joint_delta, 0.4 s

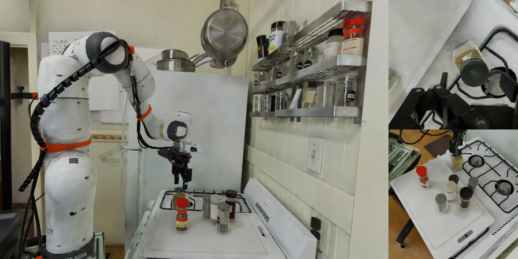R joints 11 -4 18 -140 2 136 17, 418 232 128, 0 0 -100, -16 99 0, 74. Camera 75 -609 467, 43 90 -7, 90 -42 5

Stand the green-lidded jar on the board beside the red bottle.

R501519503495492523508500
